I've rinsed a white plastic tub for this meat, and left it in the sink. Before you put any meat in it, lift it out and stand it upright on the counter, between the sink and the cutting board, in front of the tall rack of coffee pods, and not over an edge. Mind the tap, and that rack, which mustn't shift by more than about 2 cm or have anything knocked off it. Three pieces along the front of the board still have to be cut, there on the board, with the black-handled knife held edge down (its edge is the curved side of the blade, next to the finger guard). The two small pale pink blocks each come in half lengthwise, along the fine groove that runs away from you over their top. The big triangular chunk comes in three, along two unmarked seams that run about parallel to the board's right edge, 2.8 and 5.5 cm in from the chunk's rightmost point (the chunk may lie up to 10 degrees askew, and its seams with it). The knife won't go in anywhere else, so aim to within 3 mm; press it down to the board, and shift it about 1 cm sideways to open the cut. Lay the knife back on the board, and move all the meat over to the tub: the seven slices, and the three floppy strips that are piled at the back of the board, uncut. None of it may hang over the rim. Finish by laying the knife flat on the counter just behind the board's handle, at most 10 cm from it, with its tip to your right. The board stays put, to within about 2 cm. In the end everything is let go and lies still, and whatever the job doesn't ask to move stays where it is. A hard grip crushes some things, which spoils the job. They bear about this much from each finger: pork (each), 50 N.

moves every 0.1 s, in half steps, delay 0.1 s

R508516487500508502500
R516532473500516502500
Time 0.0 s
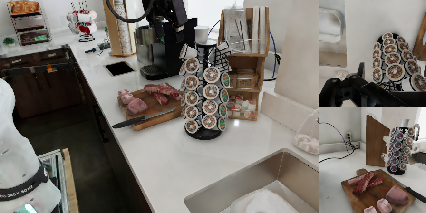C530 R503535391519598508449503586088e378473342

R528554457503526504495
R538568443502532502495
R541574439502536502500
R542576436500538502500
R541574437501540504500
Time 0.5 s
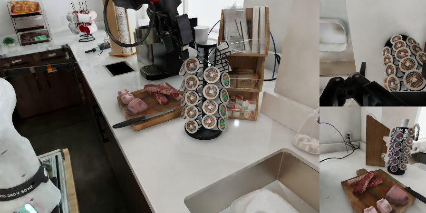C530 R508546383517598507464500593083e381473344

R541572439500540502500
R543572438500540502493
R542572436500540502493
R541570439500540502495
R541570437500540502500
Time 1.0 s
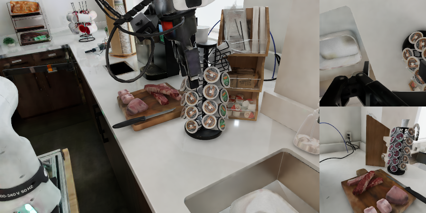C530 R515559372515599504488497599076e388472347

R541570437501542504500
R539566441499540504500
R541568441499540504494
R543568440500542502494
R541564443500540502500
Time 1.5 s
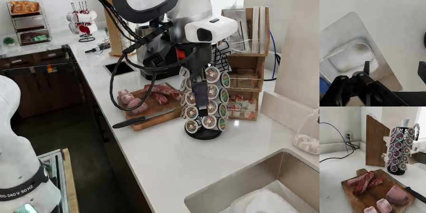C530 R521572362512599502512497599070e398471349

R543564440501540504500
R545566442501540504500
R546560446501540504500
R548564446503540504494
R550566445503542504494
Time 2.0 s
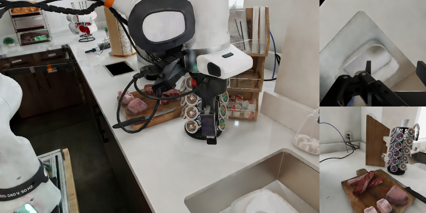C530 R526585352510600499535497594069e409473351

R548562448503540504500
R550564445503540504500
R552566445505542503500
R552564445505540503500
R552568443503540504494
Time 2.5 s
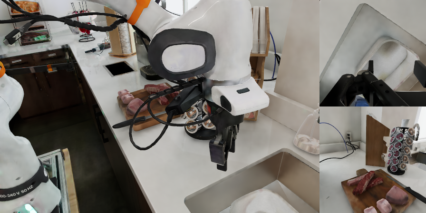C530 R533597342506600499556497583064e422476352

R553570441503542504494
R552570443503540504495
R553570441503540504500
R553572441503540504500
R553572441503540504500
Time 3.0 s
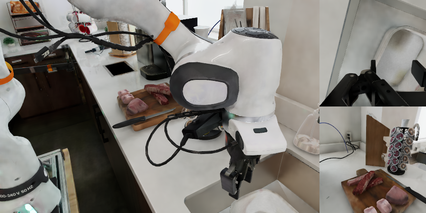C530 R539609332503600500574498567057e436482352

R544552457500530502500
R542548459500528502493
R539542465500526502493
R537540466502524502500
R533536466502522502500
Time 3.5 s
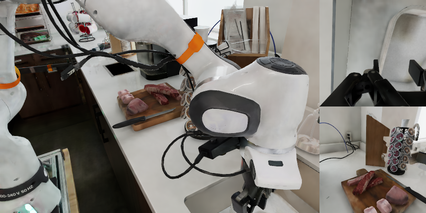C530 R544619324501600499584500554050e446489352

R529532469502520502500
R524526476502516502500
R521520480502514502500
R518516485502512502500
R516514487502512502500
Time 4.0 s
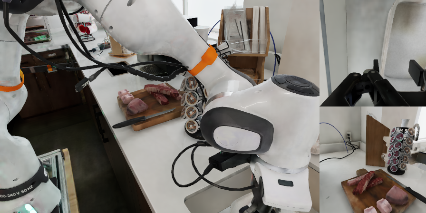C530 R548624320500600500588500548050e451494351

R514514488502512502500
R514514486502512502500
R510510488502510502500
R509506491502508502500
R507502495502506502500
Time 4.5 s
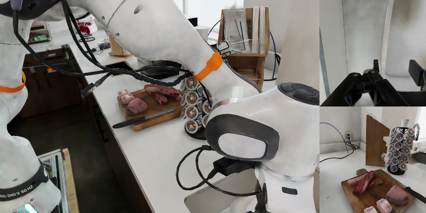C530 R549626318500600500590500544050e453496351

R506500497
R504500497
hold
hold
hold
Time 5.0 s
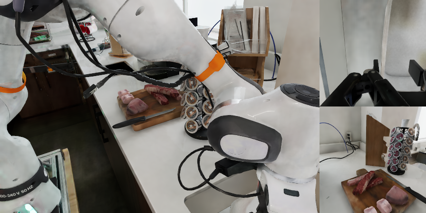C530 R550626318500600500591500542050e454496350

hold
hold
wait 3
R497524505
R493548509
R492576511500502500500
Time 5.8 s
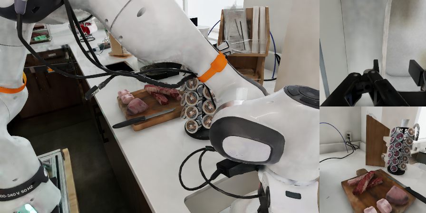C530 R549627318499600501591500542050e455498350

R492596513
R493590509
R497582505
R500572502
R504562499
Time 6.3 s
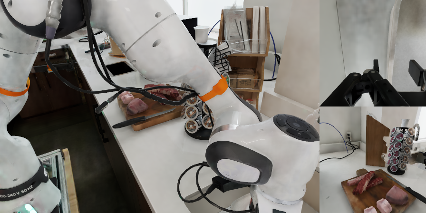C530 R547644320497600501592502540050e460505351

R506558499
R510538496499498494500
R510522496499498494500
R512508498501496494460
R510500498501496494460
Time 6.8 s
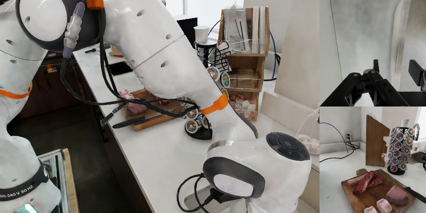C530 R547652320497600500592502539047e463509351

R510498498501496494460
R508498499499496496462
R504500499499496496471
R500500502500496498480
R498500502500498498490
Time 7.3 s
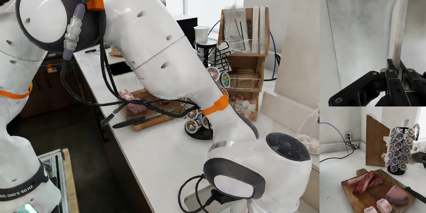C530 R548651320500600500592500540008e463509350

R494502503500498500493
R492502503500498502494
R490502504500498502494
R490502504
R490502504
R490502502
R490502502
R492478501
R492454501
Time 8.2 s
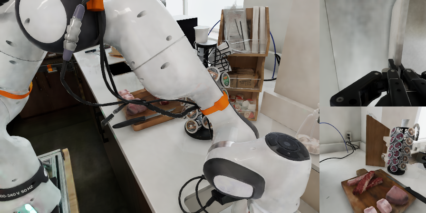C530 R549651320501600501591499541006e463508350

R494414501
R498376498
R501344496
R501326496
R499322496
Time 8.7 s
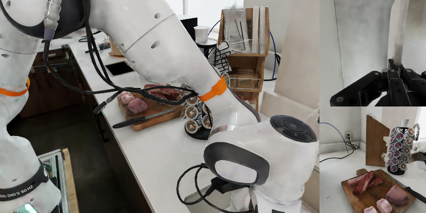C530 R548636320499600502590500543006e457501351

R497326496498506498494
R495334495498508498494
R495340495496508501494
R497364494496510501494
R499386494496510499494
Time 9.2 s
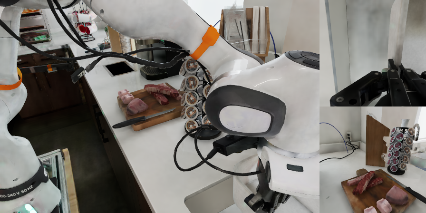C530 R547609321499600503590499544006e446490351

R505422491496510499494
R506450489494508499494
R508468489494508501494
R508476489494508501494
R511476490494510499494
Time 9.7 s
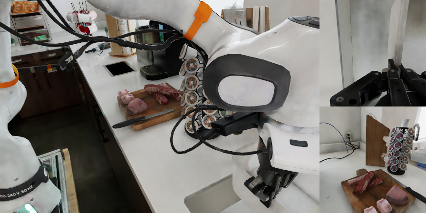C530 R546602321499600503590499544006e442486351

R512476488494510499494
R513476490496508499494
R511480494
R508488497
R502494500
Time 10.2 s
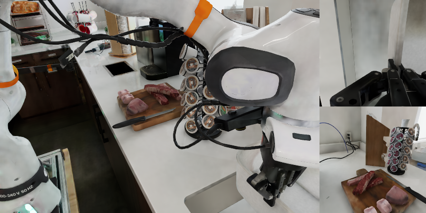C530 R548600320500600501591500541006e441486351

hold
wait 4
R471502507
R441502513500498498494
R440502516
R424498520501498494494
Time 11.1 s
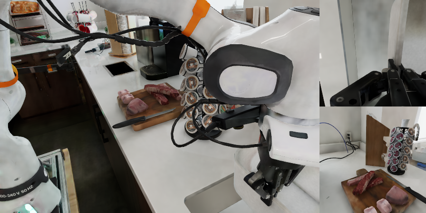C530 R544600321498600500591502541006e438484351

R415496524501498492494
R401496526501498492494
R417496523501498492494
R413496526503498491494
R411494526502498489494
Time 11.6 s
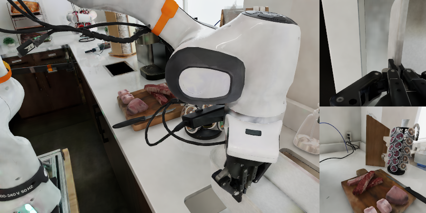C530 R530600324499600500591501542006e427478350

R403496528500498490494
R421494525500498490494
R420494531502498489494
R419494537502498489494
R412494543500498490494
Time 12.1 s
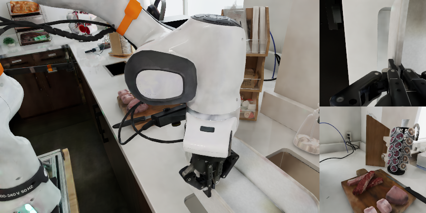C530 R515600328500600500590500544006e413474348

R429494536500498490494
R433494547502498489494
R434494555502500489494
R429494564502500489494
R444494554502500489494
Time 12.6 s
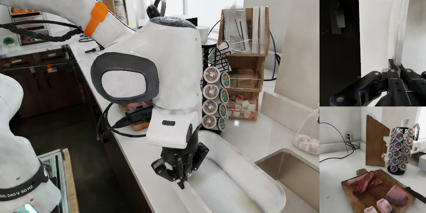C530 R503601334501600500590499544006e401472346

R447494559502500489494
R448494565500500490494
R447496575501500492494
R459496563501500492494
R462496567501500492494
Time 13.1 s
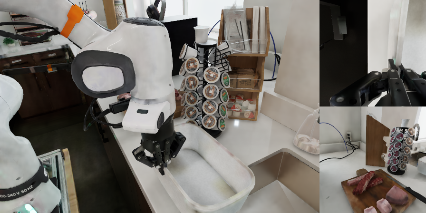C530 R491601348502600500589498545006e389472346

R465498570501500492494
R462498581501500492494
R470498568503500491494
R471498572503500491494
R469498574505502491494
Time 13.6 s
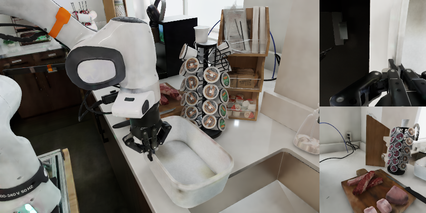C530 R485602360503600499589498546006e383472346

R467500582505502493494
R471498573505502493494
R478508564505502493494
R484514553505504493494
R489520546505504495494
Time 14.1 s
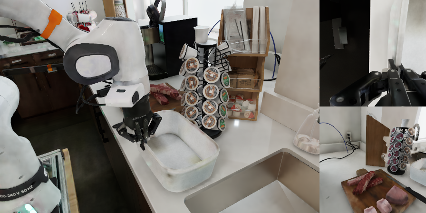C530 R479603371504600498589498546006e380473346

R490520540505504495494
R496518535505502495494
R502520526505502495494
R505520519506502497494
R508522515506504497494
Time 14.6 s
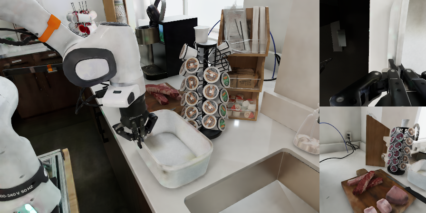C530 R477606376505600499589497546006e381473347

R510524513506504497494
R510524513504502497494
R510522513
R510516513504502497534
R506512511504502497534
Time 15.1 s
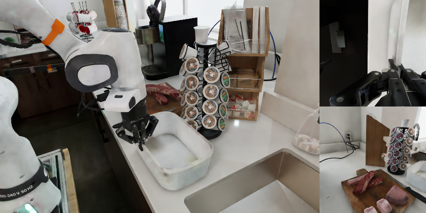C530 R477609376505600499589496546008e384472348

R506510509504502497532
R506506509504502497523
R506506509504502499515
R503506508504502499506
R503506508
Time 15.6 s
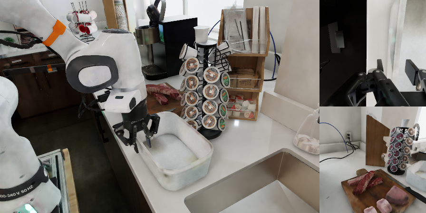C530 R478610377505600500589495545040e385472348

R503506504
hold
hold
hold
hold
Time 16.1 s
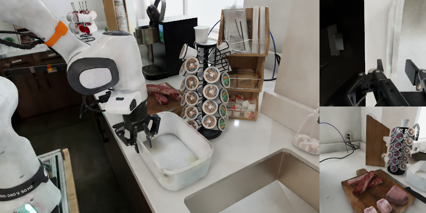C530 R478611378505600501589495545040e386472349

R502498498
R502498498
R502498498
R502498498
R502498498
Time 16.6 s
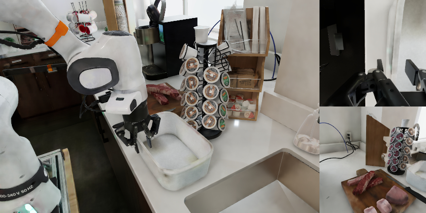C530 R478611378505600501589495545040e386472349

hold
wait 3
R500472500500490500500
R500448500500478500500
R497420505498464500500
R493398509498456502500
